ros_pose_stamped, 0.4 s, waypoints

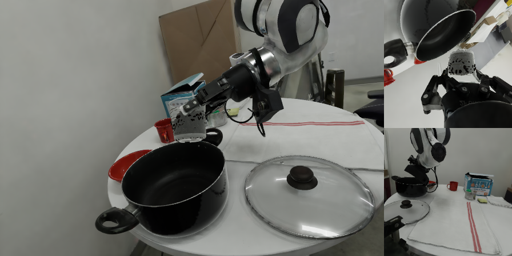R 549 247 216, 38 88 -29, -68 47 56, 78. Camera 188 457 362, 79 -48 -39, -58 -78 -22
pose: {position: {x: 0.5486, y: 0.2471, z: 0.2160}, orientation: {x: -0.214, y: 0.773, z: 0.467, w: 0.373}}
gripper: {position: 0.0779}

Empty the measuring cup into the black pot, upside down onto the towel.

pose: {position: {x: 0.5468, y: 0.2975, z: 0.2089}, orientation: {x: -0.205, y: 0.765, z: 0.514, w: 0.330}}
gripper: {position: 0.0376}
